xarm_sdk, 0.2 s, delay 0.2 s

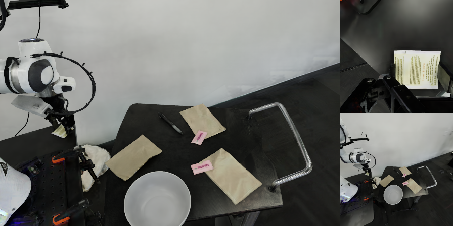R 158 244 4, -13 -11 -99, -69 73 1, 63. Camera 361 -481 632, 22 69 -69, 93 -37 -7
arm.set_servo_cartesian([158.0, 243.6, 3.8, 179.5, -9.6, -136.5])
arm.set_gripper_position(604)

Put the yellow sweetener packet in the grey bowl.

arm.set_servo_cartesian([171.0, 236.8, 33.8, 179.8, -9.8, -136.1])
arm.set_gripper_position(210)
